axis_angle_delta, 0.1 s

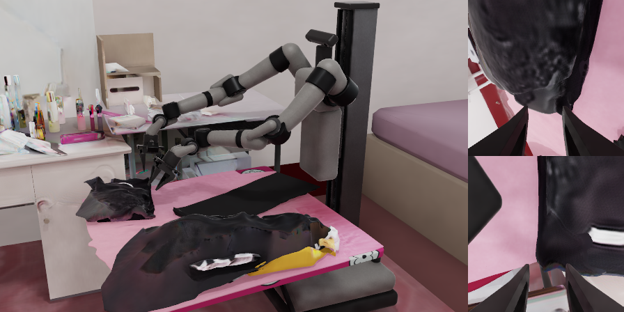R 622 -185 82, 17 24 -95, 98 -12 14, 33. L 638 -13 86, 64 12 -76, -77 9 -64, 31. Camera 955 1703 825, -32 -88 -34, -94 34 0

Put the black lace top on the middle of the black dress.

right position: 0.7 0.3 -1.3; rotation: 0.21 -0.92 0.33 1.0; gripper: 3.3
left position: 0.5 -0.5 -1.2; rotation: -0.51 -0.79 -0.35 0.6; gripper: 3.0
